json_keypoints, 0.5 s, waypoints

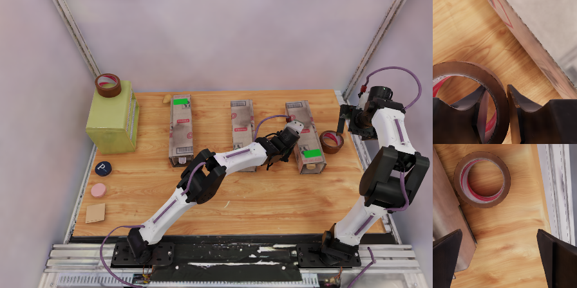R 397 -434 151, 47 -11 -88, -23 -97 -1, 87. L 386 -203 49, 62 -43 -66, -57 -82 0, 21. Camera -177 42 951, 55 2 -83, 1 -100 -2
{"right": {"points": [340.3, -421.5, 255.8, 409.3, -382.3, 151.0, 384.3, -486.6, 150.3]}, "left": {"points": [312.0, -151.2, 128.2, 374.4, -219.7, 49.2, 397.9, -185.8, 49.2]}}

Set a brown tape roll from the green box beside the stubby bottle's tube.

{"right": {"points": [340.4, -421.5, 255.8, 409.3, -382.0, 151.0, 384.2, -486.8, 150.4]}, "left": {"points": [311.9, -152.0, 104.2, 368.1, -228.8, 24.6, 403.9, -177.1, 24.8]}}
